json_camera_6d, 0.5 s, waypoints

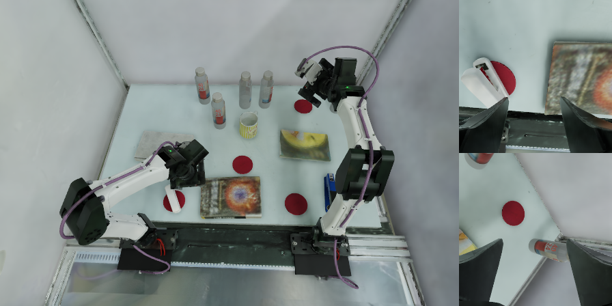R 327 -251 936, -24 -43 87, 53 -81 -25, 87. L -143 116 927, 0 20 98, 99 -10 2, 69. Camera 950, -3 -50 -86
{"right": {"position": [0.327, -0.251, 0.936], "rotation": [-0.811, -0.407, -0.420, 0.534, -0.808, -0.248], "gripper": 0.087}, "left": {"position": [-0.143, 0.116, 0.927], "rotation": [-0.104, -0.974, 0.200, 0.995, -0.103, 0.016], "gripper": 0.069}}

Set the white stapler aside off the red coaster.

{"right": {"position": [0.326, -0.250, 0.936], "rotation": [-0.810, -0.406, -0.423, 0.534, -0.809, -0.246], "gripper": 0.087}, "left": {"position": [-0.199, 0.132, 0.907], "rotation": [-0.318, -0.944, 0.089, 0.941, -0.303, 0.148], "gripper": 0.069}}
